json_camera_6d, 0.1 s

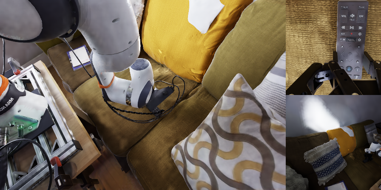R 34 48 797, 14 47 87, -75 62 -22, 45. Camera 893, -13 -47 -87
{"arm": {"position": [0.034, 0.048, 0.797], "rotation": [0.648, 0.623, -0.438, -0.749, 0.624, -0.221], "gripper": 0.045}}

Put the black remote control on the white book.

{"arm": {"position": [0.021, 0.028, 0.763], "rotation": [0.645, 0.623, -0.441, -0.752, 0.619, -0.226], "gripper": 0.005}}
